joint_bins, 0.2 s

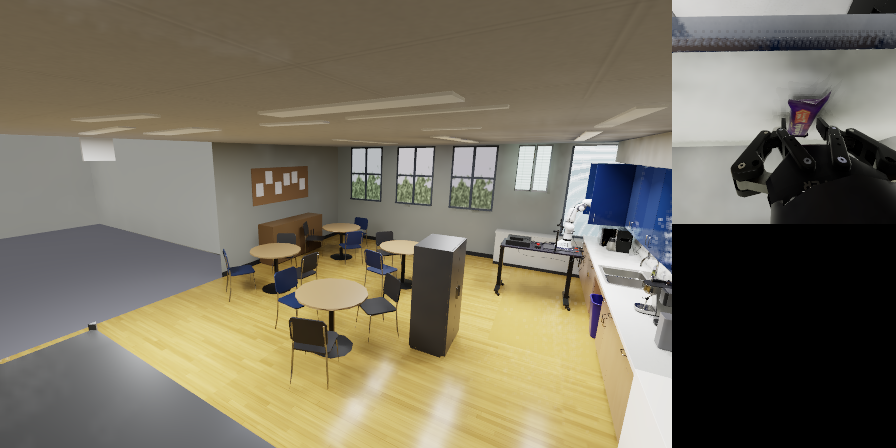R joints 10 3 -2 -86 -7 129 8, 719 84 663, 64 0 -77, 0 100 0, 54. Camera -350 -6208 1535, -54 82 -21, 83 55 0

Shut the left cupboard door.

128 119 129 126 127 121 129 197
